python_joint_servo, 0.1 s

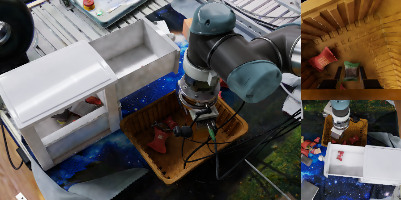R joints -12 -99 128 -118 -90 106, 387 31 19, -1 -1 -100, -88 47 0, 31. Camera 123 411 724, 46 -40 -79, -65 -76 1
arm.servo_j([-0.204, -1.725, 2.230, -2.059, -1.574, 1.853])
arm.gripper.move(0.031)

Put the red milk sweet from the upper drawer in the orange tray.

arm.servo_j([-0.205, -1.733, 2.223, -2.046, -1.573, 1.851])
arm.gripper.move(0.032)
